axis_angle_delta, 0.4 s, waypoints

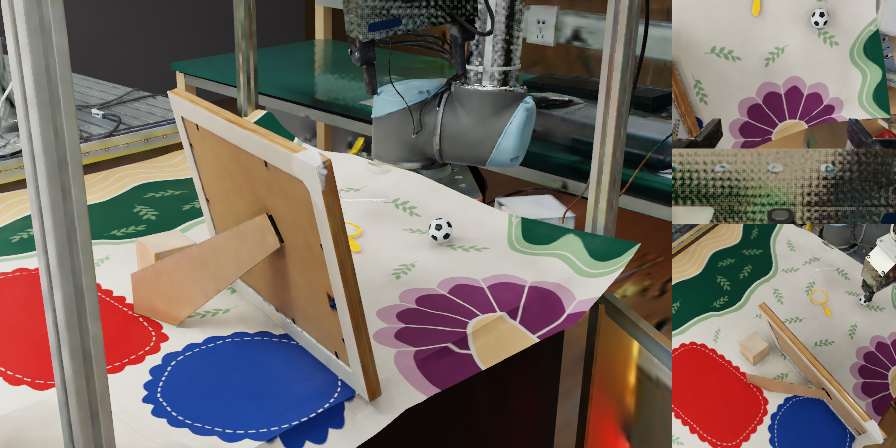R 303 275 264, -12 3 -99, -91 40 12, 107. Camera 1105 955 477, -66 -67 -35, -71 70 0

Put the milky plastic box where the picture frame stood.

position: -13.8 2.6 -7.6; rotation: -0.41 -0.46 -0.79 5.9; gripper: 10.8
